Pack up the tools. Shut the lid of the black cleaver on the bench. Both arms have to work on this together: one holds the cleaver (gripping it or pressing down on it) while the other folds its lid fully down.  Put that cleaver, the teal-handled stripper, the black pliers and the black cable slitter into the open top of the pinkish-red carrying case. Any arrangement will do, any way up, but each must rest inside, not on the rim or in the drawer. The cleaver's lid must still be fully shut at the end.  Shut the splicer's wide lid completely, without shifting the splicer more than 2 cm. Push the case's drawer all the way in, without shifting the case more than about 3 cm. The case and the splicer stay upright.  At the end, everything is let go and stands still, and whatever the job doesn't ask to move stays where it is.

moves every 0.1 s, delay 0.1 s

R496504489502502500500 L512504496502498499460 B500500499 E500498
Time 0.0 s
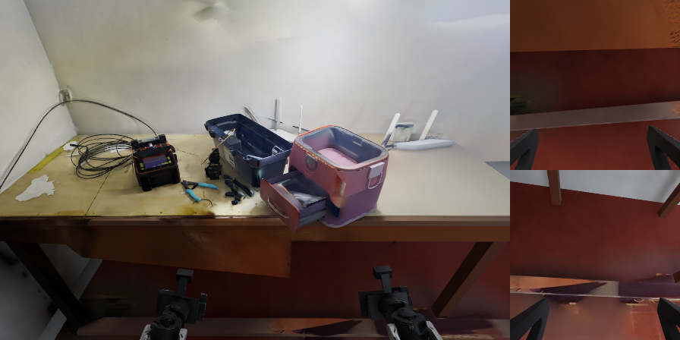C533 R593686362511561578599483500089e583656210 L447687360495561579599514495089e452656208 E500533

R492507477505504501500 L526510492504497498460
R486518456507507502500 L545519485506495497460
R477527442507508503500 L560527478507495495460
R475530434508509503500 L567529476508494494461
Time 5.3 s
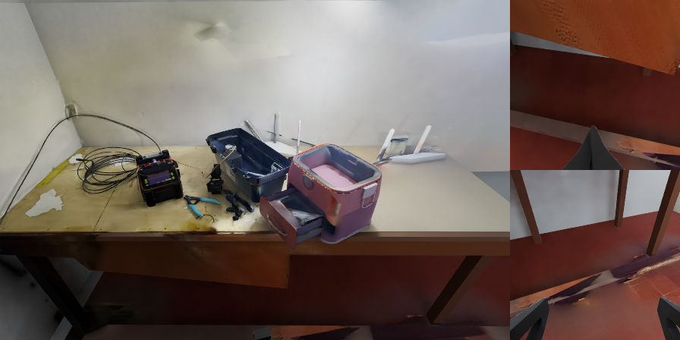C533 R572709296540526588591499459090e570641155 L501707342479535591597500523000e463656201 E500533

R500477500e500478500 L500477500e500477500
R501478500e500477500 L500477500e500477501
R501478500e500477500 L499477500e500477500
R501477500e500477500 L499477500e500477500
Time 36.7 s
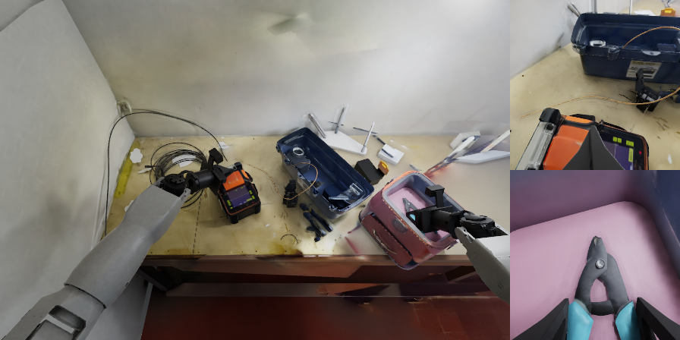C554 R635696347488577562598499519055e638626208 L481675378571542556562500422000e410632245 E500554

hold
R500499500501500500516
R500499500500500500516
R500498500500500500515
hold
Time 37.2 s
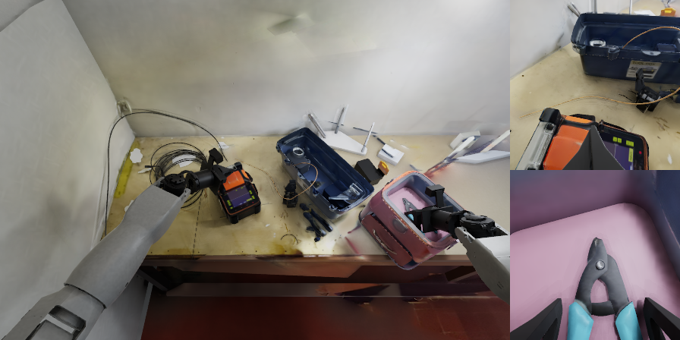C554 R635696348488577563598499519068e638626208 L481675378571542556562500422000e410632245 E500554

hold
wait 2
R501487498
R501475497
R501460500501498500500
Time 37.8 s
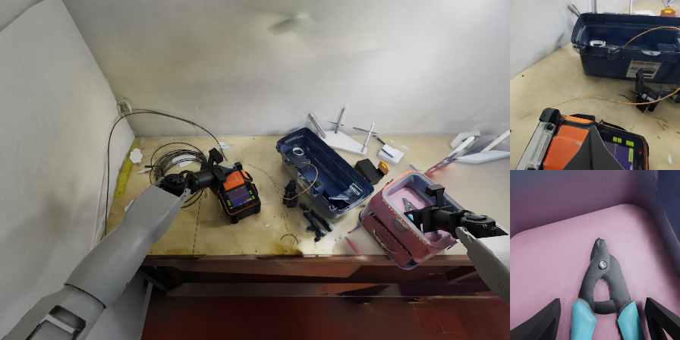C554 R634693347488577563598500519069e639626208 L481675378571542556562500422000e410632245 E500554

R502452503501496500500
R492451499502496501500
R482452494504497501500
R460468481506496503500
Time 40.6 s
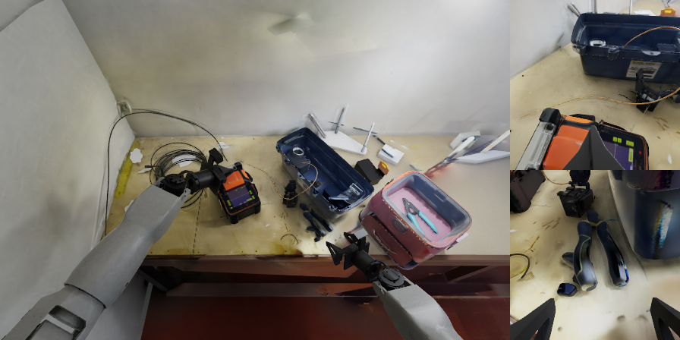C554 R570718334455543578589513544083e609643197 L481675378571542556562500422000e410632245 E500554

R483505520
R489505519
R492507518
R493507513
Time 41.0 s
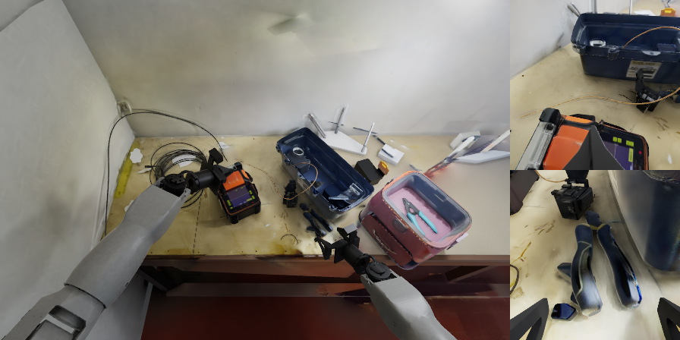C554 R566722340456543579590513542090e604645203 L481675378571542556562500422000e410632245 E500554

R492506510
R493502508
R495501507
R497499505
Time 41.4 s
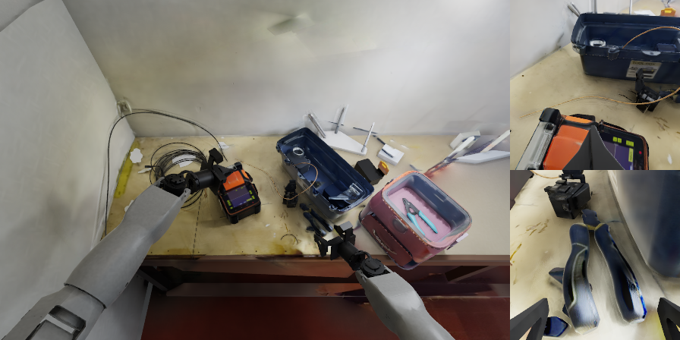C554 R564725344457543579590513542090e601646207 L481675378571542556562500422000e410632245 E500554

R497499503
R497498501
R497498501
R497498500
R497498501
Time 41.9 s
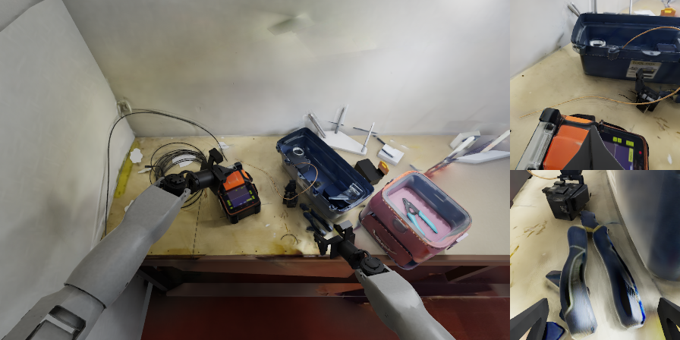C554 R564725344457543579590513542090e601646208 L481675378571542556562500422000e410632245 E500554

R497499500
R498498501
R499498501
hold
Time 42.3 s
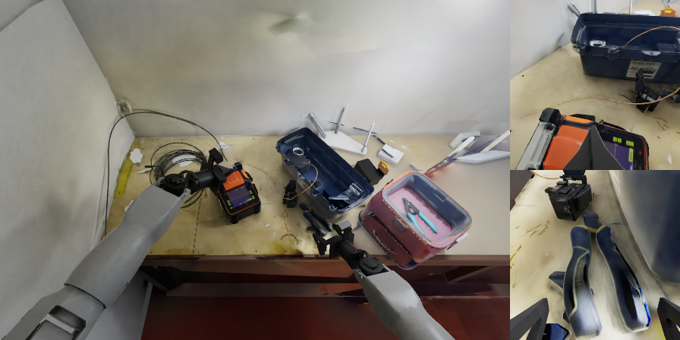C554 R563725345456543579590513543090e601647208 L481675378571542556562500422000e410632245 E500554

hold
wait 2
R500499500500501499460
R500499500500501499460
R500499499500500500460
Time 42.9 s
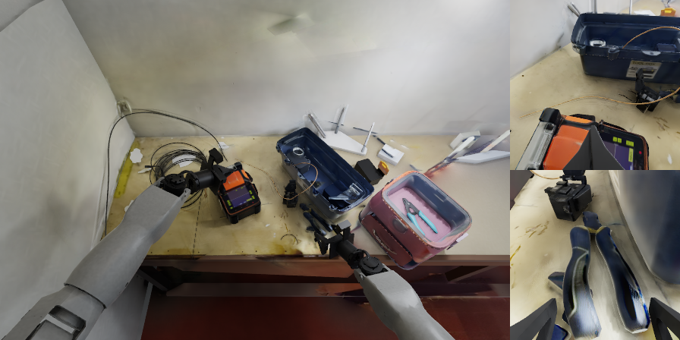C554 R563725345457543579590512542071e601647208 L481675378571542556562500422000e410632245 E500554

R500499499500500500460
R500499499500500500460
R500499499500500500460
hold
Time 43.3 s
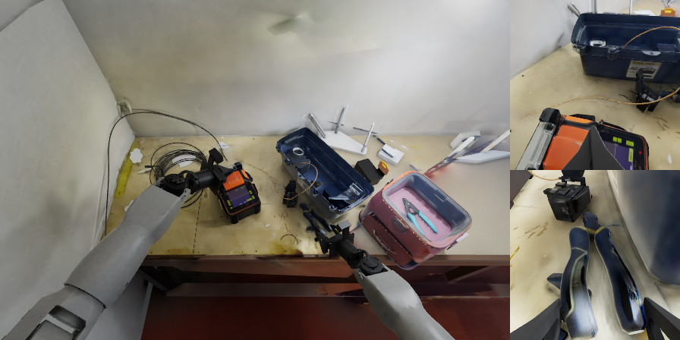C554 R563725345457543580590512542065e601646208 L481675378571542556562500422000e410632245 E500554

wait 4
R501491493
R501482486
R500472478
R504470474
R508459468500500500490
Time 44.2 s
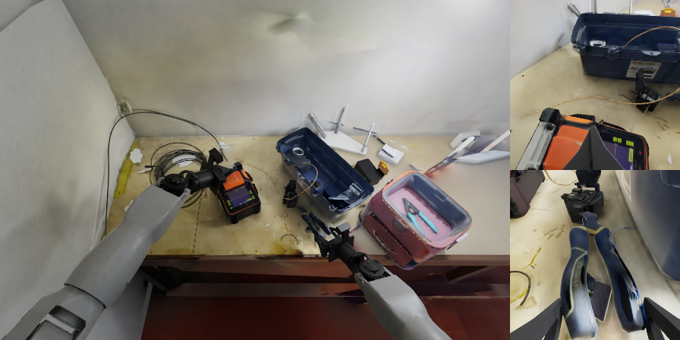C554 R561719339456544579589512543065e604645201 L481675378571542556562500422000e410632245 E500554

R507450462
R511440462
R517440464500500500490
R530441474498502500490
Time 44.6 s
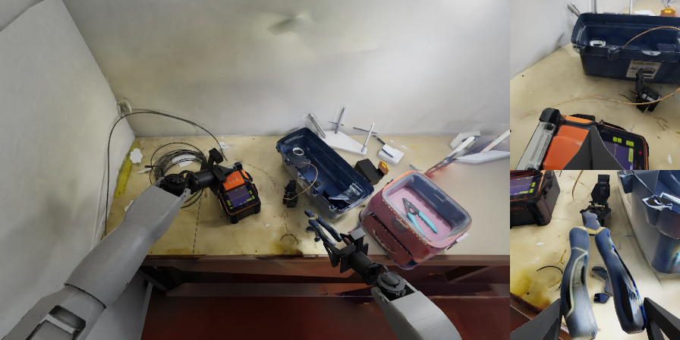C554 R564701326457545578589511543065e613638185 L481675378571542556562500422000e410632245 E500554

R540442484498504500490
R549447495497507500490e521478478
R552451500497508500490e516482483
R553457502496509500490
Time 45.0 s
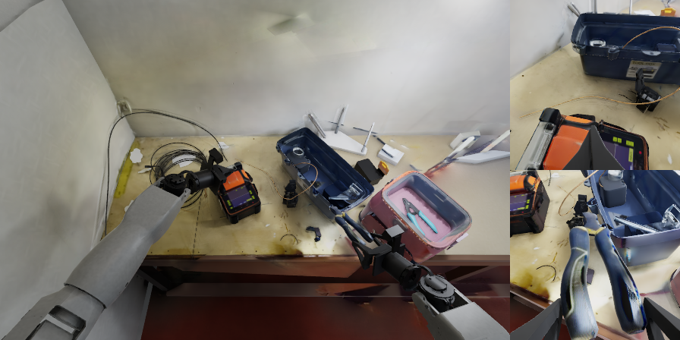C554 R582681320464549579593511536065e624629174 L481675378571542556562500422000e410632245 E500554

R551459502495509501490
R555462504495509500490
R558464506495510498490
R559474508492510498490
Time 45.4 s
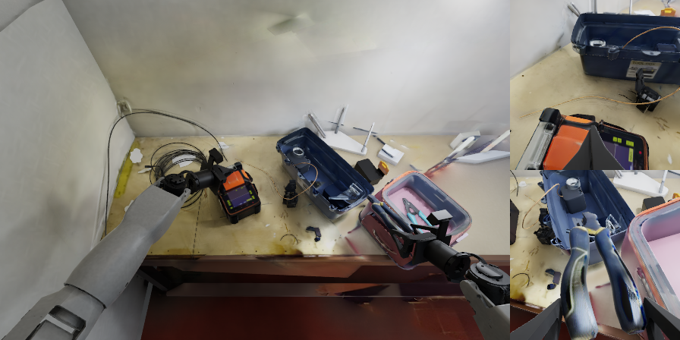C554 R605667322475556579597512521065e628625172 L481675378571542556562500422000e410632245 E500554

R559481510491509498490
R557496518489509498490
R556507525488509497490
R541514532491506498490
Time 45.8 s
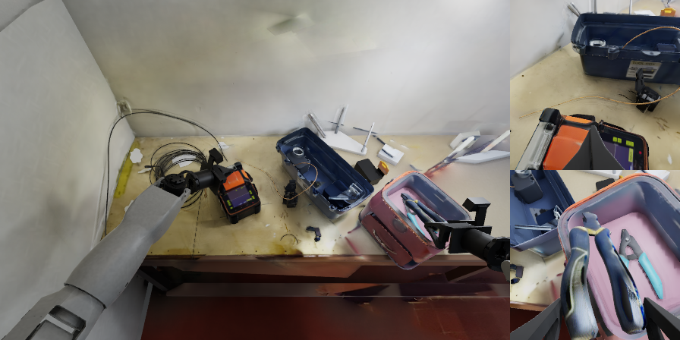C554 R628665324488570571599510507065e634623177 L481675378571542556562500422000e410632245 E500554

R530516535494504499490e521494543
R517514532497503500490e519492537
R513509530
R512505525502502500490
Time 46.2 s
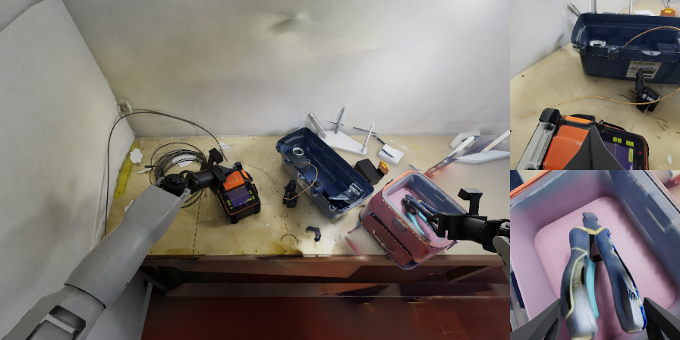C554 R639677334494577563600508500065e639623191 L481675378571542556562500422000e410632245 E500554

R507508518
R502506509e508492508
R500503504e511489503
R502496503
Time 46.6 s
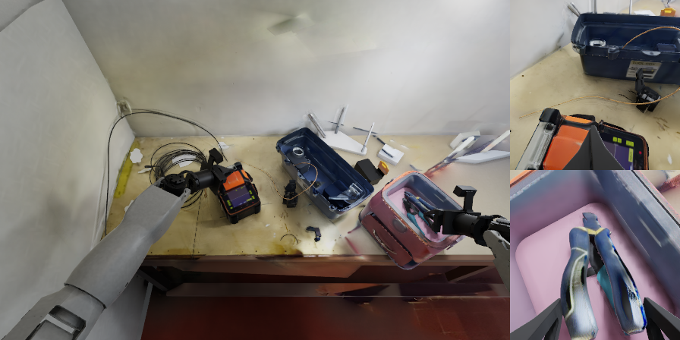C554 R640682338494577564600508499065e640623196 L481675378571542556562500422000e410632245 E500554

R504494503
R500494503
R500494503
R499494503
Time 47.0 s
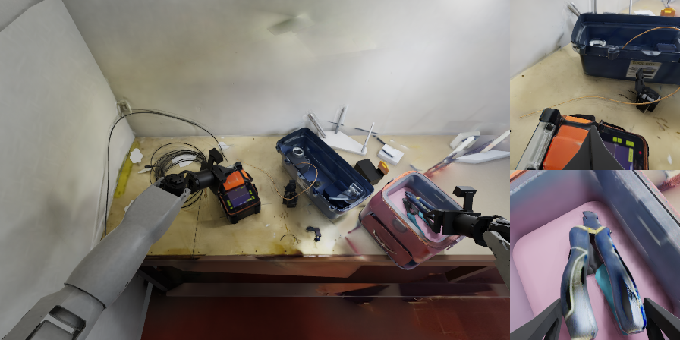C554 R641682338495577563600508499065e642621197 L481675378571542556562500422000e410632245 E500554

R500495502
R501495502
R500496501
R500497501
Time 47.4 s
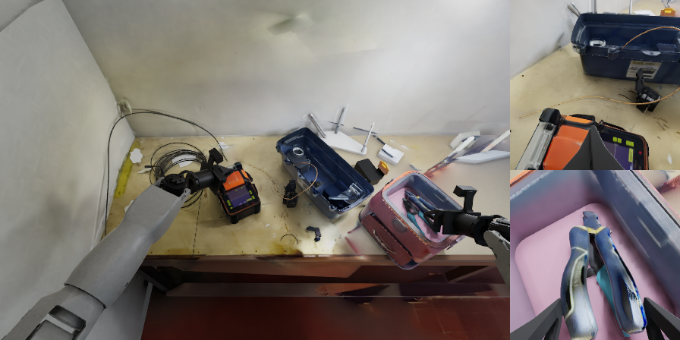C554 R641682338494577564600508499065e642621197 L481675378571542556562500422000e410632245 E500554

R500497501
hold
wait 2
R500499500500500500514
R500499500500500500512
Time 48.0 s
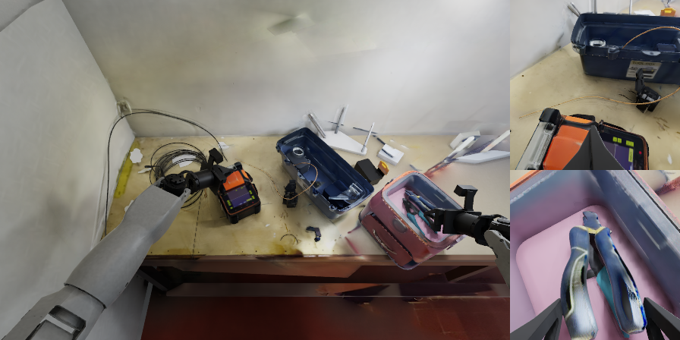C554 R641681339494576564600509499065e642621197 L481675378571542556562500422000e410632245 E500554

R500499500500500500511
hold
R499502498
R499501498
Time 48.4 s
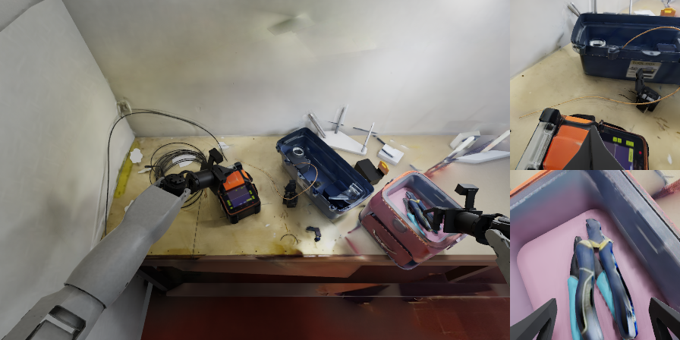C554 R641680339494576565600508499076e643621197 L481675378571542556562500422000e410632245 E500554

hold
R499489496
R497478493
R482470492503499499500
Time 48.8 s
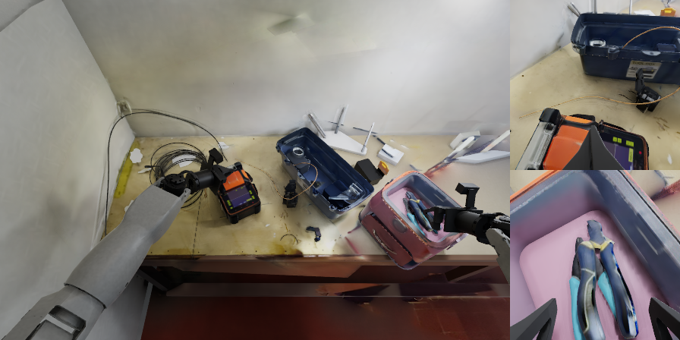C554 R641677339494575565600509499076e643621196 L481675378571542556562500422000e410632245 E500554

R468475489504498499500e504491484
R445486488505497500500e497498484
R434494489506496499500
R432498493508496498500
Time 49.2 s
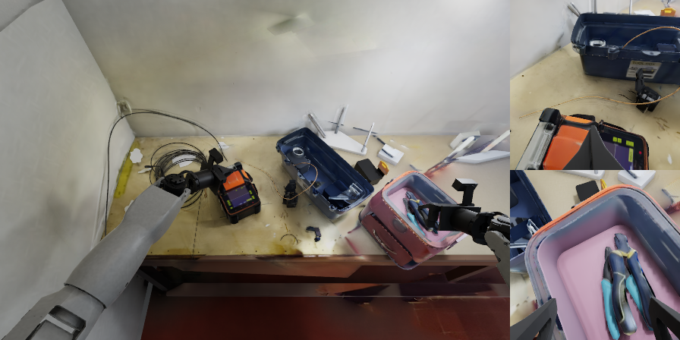C554 R627668337494571570600507501076e642620192 L481675378571542556562500422000e410632245 E500554

R431501495509497499500
R433509496508497499500
R435512499508497499500
R440520503509498499500
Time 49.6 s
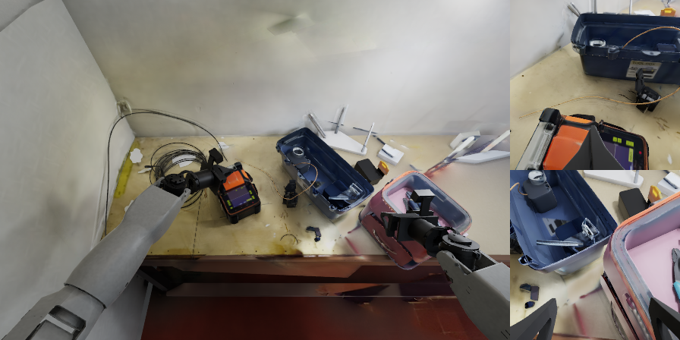C554 R599671334491564576600506507076e633627188 L481675378571542556562500422000e410632245 E500554

R445527506510499499500
R448535506509499499500
R449539506508499499500
R450538509508499499500
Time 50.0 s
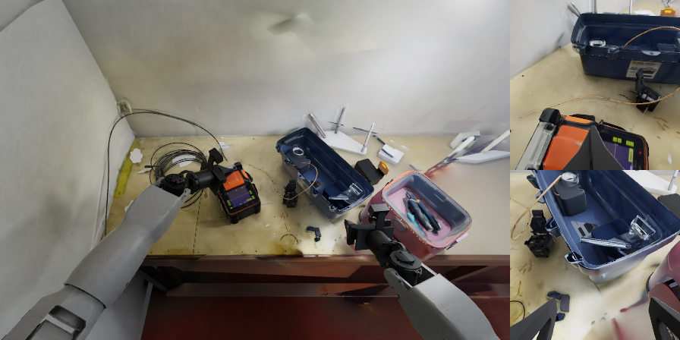C554 R576684335489554583599504511076e621635190 L481675378571542556562500422000e410632245 E500554

R450538511508499499500e454522512
R451538514508499499500e452521516
R448540515508499500500
R450538522507498500500
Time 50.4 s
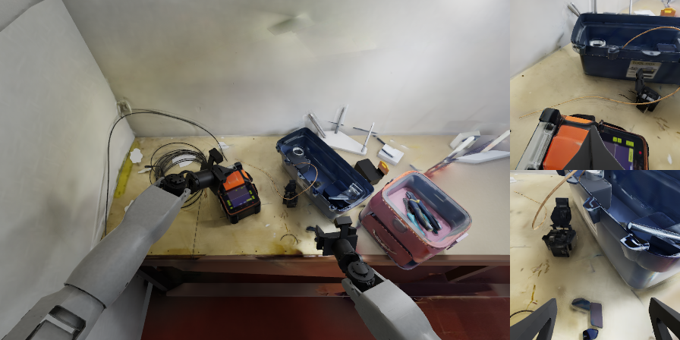C554 R558700338489545589599501512076e606644195 L481675378571542556562500422000e410632245 E500554

R456535528507498499500
R467526535506498499500
R475520537505499499500
R484512535503499499500
